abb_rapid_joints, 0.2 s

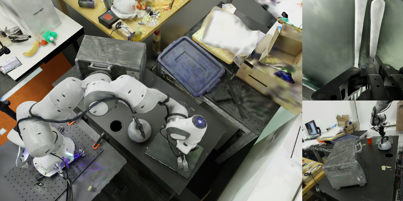R joints -21 54 -32 -90 24 132 75, 422 -518 23, -17 -3 -99, 69 -72 -10, 8. Camera 58 -586 1299, 35 29 -89, 64 -77 0
MoveAbsJ [-21.5,54.2,-32.4,-90.2,24.1,131.8,74.6], vmax, fine, tool0;
g_MoveTo 7.6;

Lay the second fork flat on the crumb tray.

MoveAbsJ [-21.7,54.8,-32.3,-89.5,24.1,132.4,75.3], vmax, fine, tool0;
g_MoveTo 0.1;
